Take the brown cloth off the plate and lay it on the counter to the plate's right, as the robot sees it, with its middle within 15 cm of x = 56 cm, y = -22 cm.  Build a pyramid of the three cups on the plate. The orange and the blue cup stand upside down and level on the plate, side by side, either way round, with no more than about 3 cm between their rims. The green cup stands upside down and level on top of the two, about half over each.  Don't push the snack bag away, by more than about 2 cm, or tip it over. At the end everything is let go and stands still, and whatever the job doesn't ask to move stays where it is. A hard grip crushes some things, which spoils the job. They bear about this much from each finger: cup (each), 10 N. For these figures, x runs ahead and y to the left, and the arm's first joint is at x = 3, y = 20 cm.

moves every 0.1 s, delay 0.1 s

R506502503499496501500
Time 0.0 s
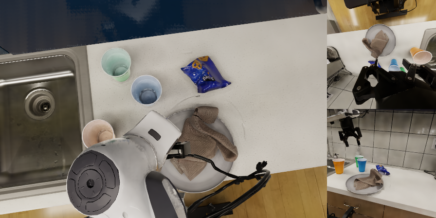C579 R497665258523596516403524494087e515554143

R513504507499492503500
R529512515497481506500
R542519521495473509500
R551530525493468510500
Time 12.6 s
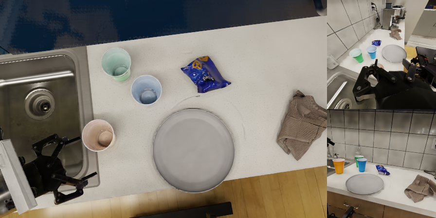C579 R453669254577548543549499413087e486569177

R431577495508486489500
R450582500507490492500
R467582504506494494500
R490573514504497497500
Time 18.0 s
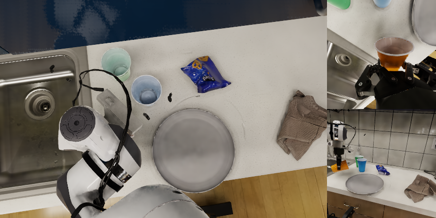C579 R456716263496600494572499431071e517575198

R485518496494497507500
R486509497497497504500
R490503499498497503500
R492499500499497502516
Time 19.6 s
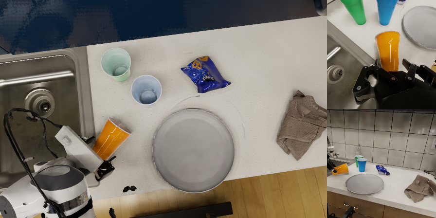C579 R453719260542578545575497434087e488577190

R498492507532500476500
R499498510524500483500
R502500512514501490500
R503499512509502495500
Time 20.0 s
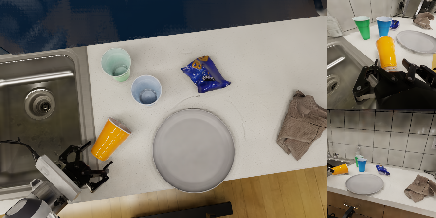C579 R452716259558549566576498434087e473584186

R503497511505502498500
R502495508504501499500
R501495505503500499500
R501496504503500499500
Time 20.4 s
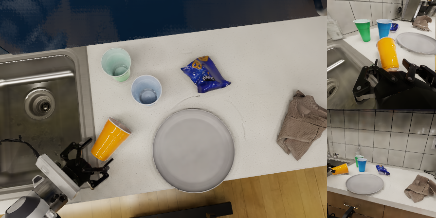C579 R453717261560545567575499434087e471586187

R501497502
hold
hold
hold
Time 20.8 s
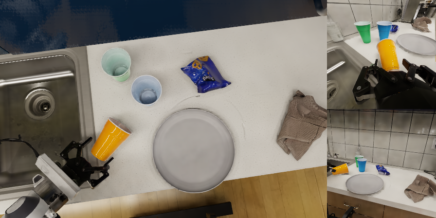C579 R453716262560543567575500433087e471586187

hold
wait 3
R502500503500497500500
R504500505500494500500
R505501505500494500482
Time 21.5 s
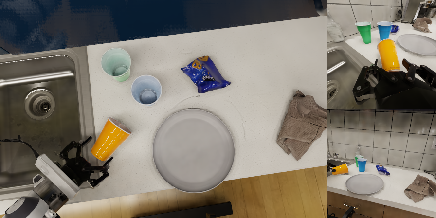C579 R453715263559542569576500435087e470587187

R506502502499494500482
R506503500498496501484
R505502498497497502494
R506502501497498502500
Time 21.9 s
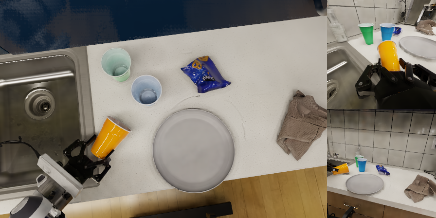C579 R454715265557540572578500438068e471587187

R508501503498499502500
R510500505498499502500
R511501506497499502500
R511502505497499503500
